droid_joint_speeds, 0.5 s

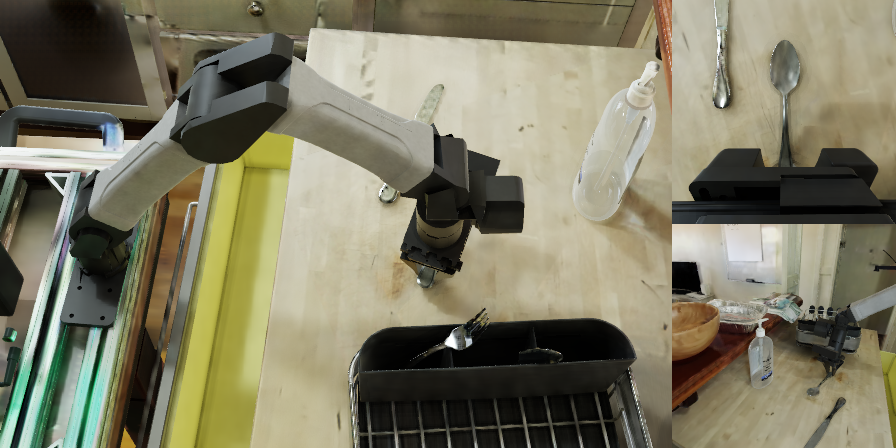R joints 2 130 95 -50 -18 -70, 431 31 14, 7 32 -94, 96 -29 -3, 20. Camera 357 -538 1001, -5 54 -84, 100 9 0

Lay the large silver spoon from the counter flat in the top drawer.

[0.21, -0.58, -0.69, 0.18, 0.01, 0.08, 1.00]
